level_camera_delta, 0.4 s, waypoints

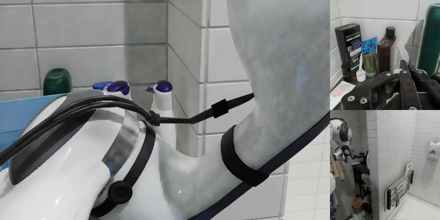R -209 307 613, -33 18 93, 94 1 33, 4. Camera 459, 0 37 93, 100 0 0

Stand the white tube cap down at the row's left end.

R496501503501500500496
